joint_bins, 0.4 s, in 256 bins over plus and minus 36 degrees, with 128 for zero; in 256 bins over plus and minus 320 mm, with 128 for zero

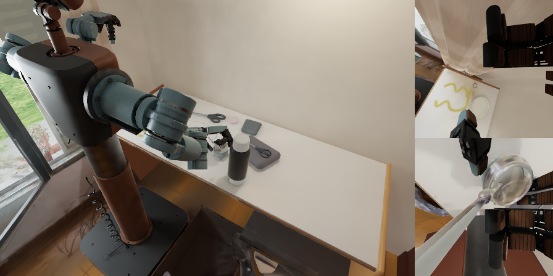R joints 133 -94 -25 48 -8 -94 -88, 428 -308 64, -40 -41 -82, -64 76 -7, 80, tips -74 -63 115, -96 -156 118, -72 -167 115, -14 -82 62, 5 -92 53. L joints -132 -97 -75 129 -139 92 -1, 461 400 499, -3 1 -100, 68 74 -1, 147, tips -81 47 121, -118 210 87, -92 222 82, -12 82 61, 8 92 52. Camera -352 -734 928, 63 40 -67, 54 -84 0

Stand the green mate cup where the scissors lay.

128 128 128 128 128 128 129 87 129 128 128 128 128 128 129 130 128 128 128 128 128 128 128 128 128 128 128 128 128 128 254 128 128 128 128 128 128 128 128 128 128 128 128 128 128 128
